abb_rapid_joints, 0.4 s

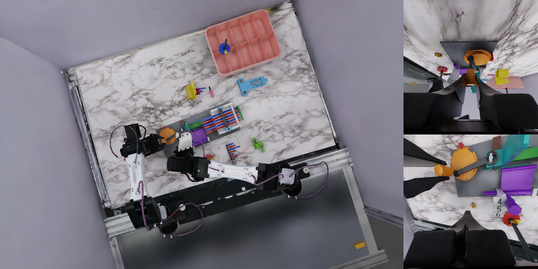R joints 67 122 102 -43 22 65, 232 150 101, 49 25 -83, 0 -96 -29, 0. L joints -2 99 71 -59 17 -97, 317 214 94, 2 -29 -96, 100 8 0, 20. Camera 228 49 1462, 5 -1 -100, -29 -96 0
T_ROB_R: MoveAbsJ [66.6,121.7,102.4,-43.0,21.6,64.7], vmax, fine, tool0;
T_ROB_R: g_MoveTo 0.0;
T_ROB_L: MoveAbsJ [-2.2,98.9,70.7,-59.4,17.4,-97.0], vmax, fine, tool0;
T_ROB_L: g_MoveTo 19.6;

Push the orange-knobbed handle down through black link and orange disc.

T_ROB_L: MoveAbsJ [-3.1,98.6,70.6,-59.5,15.9,-98.0], vmax, fine, tool0;
T_ROB_L: g_MoveTo 0.0;
